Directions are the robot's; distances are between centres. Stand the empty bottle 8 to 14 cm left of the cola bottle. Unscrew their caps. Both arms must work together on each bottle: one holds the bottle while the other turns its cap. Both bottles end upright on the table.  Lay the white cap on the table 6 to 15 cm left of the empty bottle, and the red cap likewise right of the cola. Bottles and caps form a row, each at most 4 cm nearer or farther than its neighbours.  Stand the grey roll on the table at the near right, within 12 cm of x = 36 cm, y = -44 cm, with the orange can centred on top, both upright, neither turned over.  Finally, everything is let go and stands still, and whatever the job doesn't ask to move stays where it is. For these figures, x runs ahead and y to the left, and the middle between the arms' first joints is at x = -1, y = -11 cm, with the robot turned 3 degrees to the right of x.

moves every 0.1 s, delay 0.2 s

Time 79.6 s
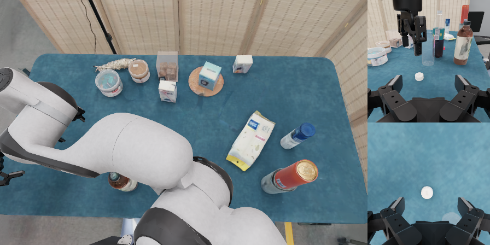C568 R398683313499600502562499579085e499603248 L365679288592526528529500404085e378573244

R504495498
R504496499
R503498500
hold
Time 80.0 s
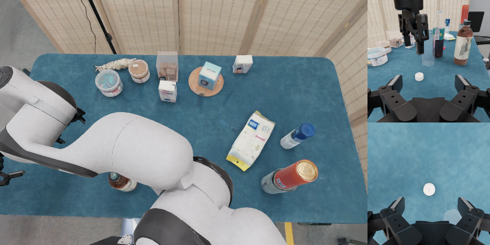C568 R398682312500600499562501579085e499603248 L365679288592526528529500404085e378573244

hold
R501502499
R501502499
hold
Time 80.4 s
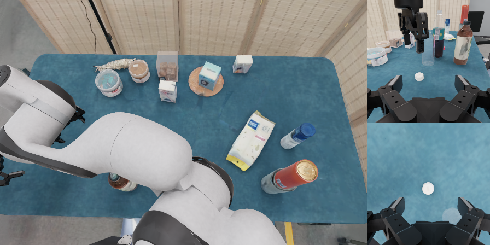C568 R399682312500600500562500579085e499602247 L365679288592526528529500404085e378573244

hold
hold
hold
hold
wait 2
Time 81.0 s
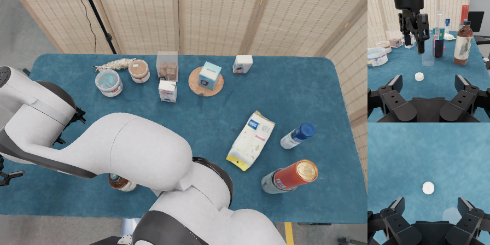C568 R399682311501600500561500579085e499602247 L365679288592526528529500404085e378573244

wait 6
R498500500
R498500500
R498500500
hold
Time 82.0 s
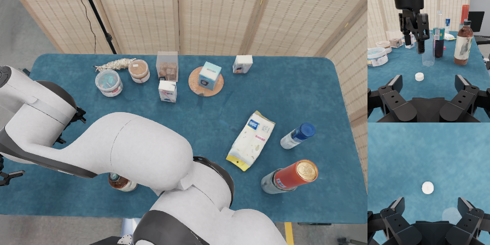C568 R399682312501600500561500579085e499602248 L365679288592526528529500404085e378573244

done
